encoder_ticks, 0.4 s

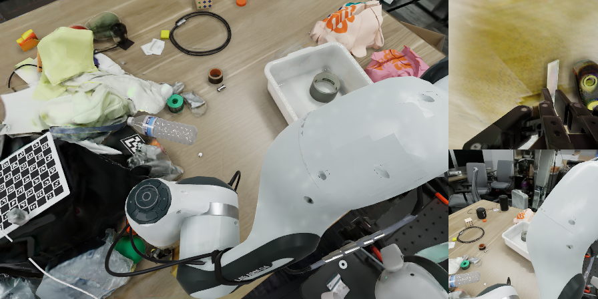R joints 45 54 6 -94 -11 147 40, 423 519 15, 0 0 -100, -32 95 0, 9. Camera 245 499 794, 38 -25 -89, -55 -84 0
2557,2661,2114,978,1920,3723,2505,9

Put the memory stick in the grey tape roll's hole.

2551,2637,2117,953,1921,3723,2505,0
